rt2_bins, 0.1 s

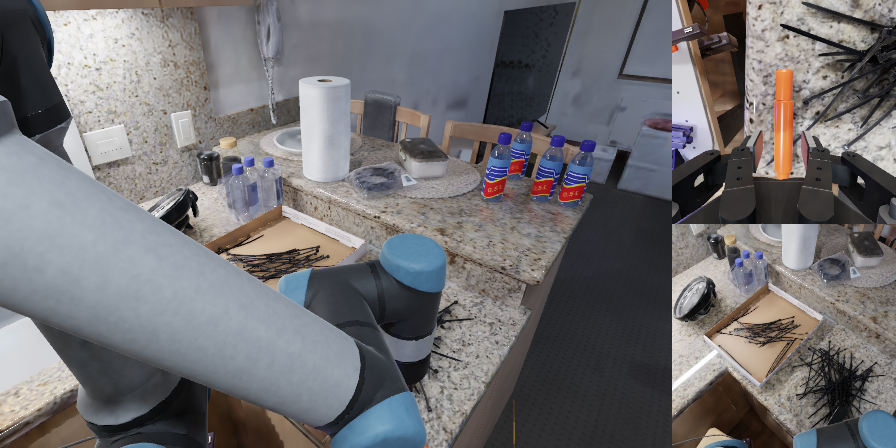R 329 -89 69, 0 0 -100, 100 0 0, 36. Camera -13 -236 619, 68 52 -51, 60 -80 0

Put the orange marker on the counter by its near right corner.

0 128 128 141 128 128 128 148
